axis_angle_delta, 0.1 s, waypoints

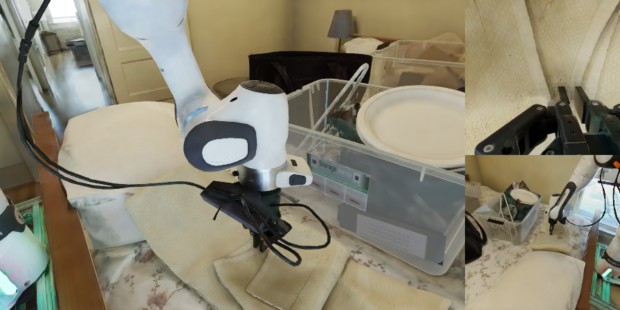R 460 -196 54, 0 -1 -100, -25 97 -1, 13. Camera 185 -547 539, 45 74 -51, 84 -54 -4

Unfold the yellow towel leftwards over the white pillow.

position: -0.8 1.0 3.4; rotation: 0.93 -0.08 0.36 0.7; gripper: 0.0
